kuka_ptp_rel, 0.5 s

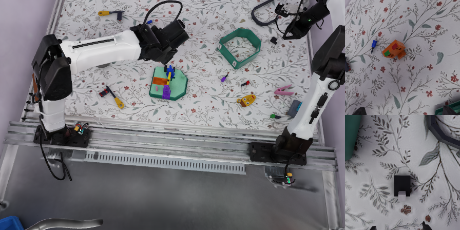R joints -10 135 122 -72 -14 -67, 480 -443 80, 13 22 -97, 84 -54 -1, 42. L joints -55 117 96 -45 -35 -6, 349 59 139, 68 4 -73, -48 -73 -49, 71. Camera -154 -21 854, 31 2 -95, 8 -100 1

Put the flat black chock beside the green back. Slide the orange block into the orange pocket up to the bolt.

R: PTP_REL {A1 0.03, A2 0.17, A3 0.29, A4 -0.10, A5 0.04, A6 0.02}
R: GRIP(42.6)
L: PTP_REL {A1 4.12, A2 0.96, A3 -2.68, A4 7.28, A5 1.58, A6 -15.17}
L: GRIP(71.7)
